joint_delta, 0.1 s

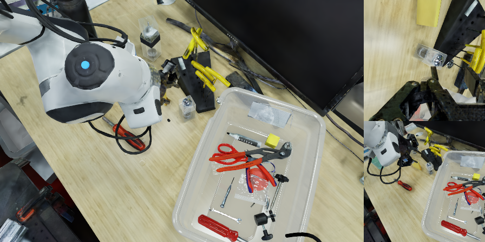R joints 7 6 1 -143 43 180 47, 580 21 173, 50 6 -86, 86 10 50, 42. Camera 309 -282 813, 33 32 -89, 69 -72 0

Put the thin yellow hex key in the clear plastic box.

R394544619566676529314501
